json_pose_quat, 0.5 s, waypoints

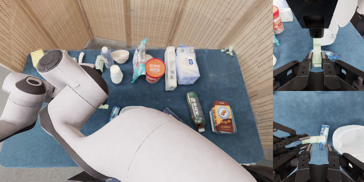R 421 161 214, -2 -12 -99, -8 -99 12, 32. L 425 201 149, -5 -79 -61, -100 7 0, 17. Camera 253 -11 839, 34 1 -94, 6 -100 1
{"right": {"position": [0.421, 0.161, 0.214], "rotation": [0.060, 0.997, -0.042, -0.006], "gripper": 0.032}, "left": {"position": [0.425, 0.201, 0.149], "rotation": [0.319, 0.612, -0.658, 0.301], "gripper": 0.017}}

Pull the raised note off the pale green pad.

{"right": {"position": [0.419, 0.159, 0.175], "rotation": [0.051, 0.998, -0.038, 0.001]}, "left": {"rotation": [0.320, 0.612, -0.658, 0.301], "gripper": 0.000}}
